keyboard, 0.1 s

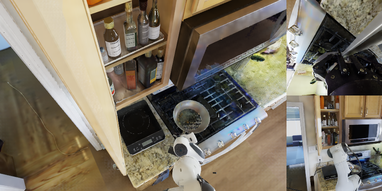R 286 1298 422, 24 83 50, -92 2 40, 19. Camera 1419, 1 87 50, 100 -1 0

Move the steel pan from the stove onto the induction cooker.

> a1 x19
